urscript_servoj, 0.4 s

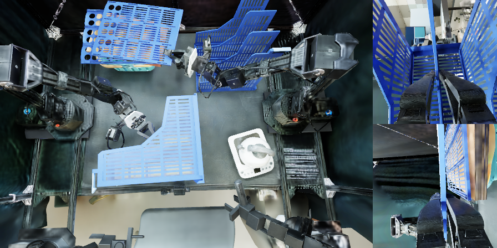R joints -13 11 36 25 -50 73, 180 35 210, 51 86 -1, 0 -1 -100, 2. L joints 5 7 50 60 -72 62, -144 65 198, -77 -64 0, 1 0 -100, 3. Camera -231 -23 862, 22 -1 -98, -3 -100 1
servoj([-0.2347, 0.1943, 0.6262, 0.4315, -0.8726, 1.2738]) # right
rq_move(247) # right
servoj([0.0869, 0.1212, 0.8673, 1.0440, -1.2505, 1.0820]) # left
rq_move(243) # left

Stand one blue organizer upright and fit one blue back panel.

servoj([-0.2340, 0.0895, 0.5928, 0.4327, -0.8025, 1.2658]) # right
rq_move(255) # right
servoj([0.1134, 0.0215, 0.7806, 1.2651, -1.1071, 0.6980]) # left
rq_move(255) # left
